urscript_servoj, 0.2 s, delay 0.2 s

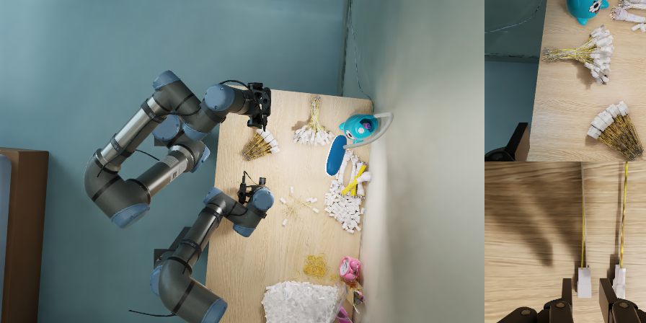R joints -33 -106 -120 -44 90 -120, 381 32 37, 0 0 -100, 8 100 0, 23. L joints -46 -54 -110 -85 70 40, 377 357 433, 49 -2 -87, -1 -100 1, 87. Camera 295 218 1995, 0 -3 -100, 100 1 0
servoj([-0.5787, -1.8560, -2.0915, -0.7759, 1.5736, -2.0876]) # right
rq_move(189) # right
servoj([-0.8008, -0.9384, -1.9240, -1.4756, 1.2154, 0.6910]) # left
rq_move(1) # left

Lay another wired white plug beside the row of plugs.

servoj([-0.5783, -1.8376, -2.0822, -0.7958, 1.5741, -1.2635]) # right
rq_move(190) # right
rq_move(0) # left
